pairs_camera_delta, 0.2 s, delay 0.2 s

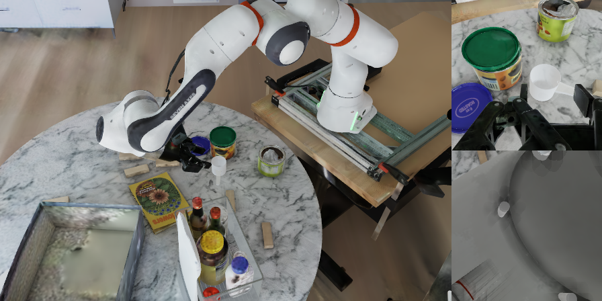R -63 23 1265, 76 22 61, 32 69 -65, 60. Camera 1018, 0 -68 -73

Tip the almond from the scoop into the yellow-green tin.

position x=+23 y=+9 z=+16 rotation rx=+0.1 ry=-5.6 rz=-5.8 grip=-1
